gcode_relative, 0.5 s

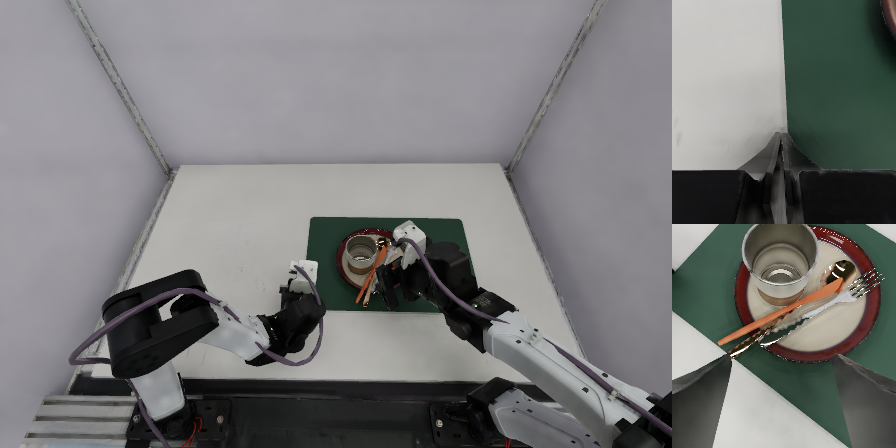R 269 -141 128, 71 50 -50, 58 -81 0, 86. L 286 80 19, 93 0 -36, -6 -99 -14, 0. Camera -114 -34 796, 62 3 -78, 2 -100 -2

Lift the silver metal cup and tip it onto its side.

T1 G91 G1 X0.7 Y-0.5 Z0.2 A-0.2 B-0.1 C0.0 S86.3
T2 G91 G1 X3.1 Y18.7 Z0.9 A-1.0 B0.1 C-0.4 S0.0
